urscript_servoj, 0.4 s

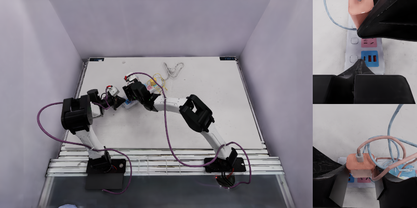R joints 54 135 99 14 14 5, 416 198 104, 73 58 -35, 63 -78 1, 43. L joints 12 108 38 37 61 30, 389 244 49, 58 -77 -27, -80 -61 1, 0. Camera -182 25 946, 51 2 -86, -1 -100 -2
servoj([0.9364, 2.3489, 1.7260, 0.2513, 0.2481, 0.0926]) # right
rq_move(123) # right
servoj([0.2157, 1.8820, 0.6565, 0.6382, 1.0568, 0.5194]) # left
rq_move(255) # left

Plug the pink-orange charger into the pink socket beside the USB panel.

servoj([0.9360, 2.3448, 1.7204, 0.2439, 0.2511, 0.0962]) # right
rq_move(255) # right
servoj([0.2173, 1.9055, 0.6502, 0.5706, 1.0074, 0.5389]) # left
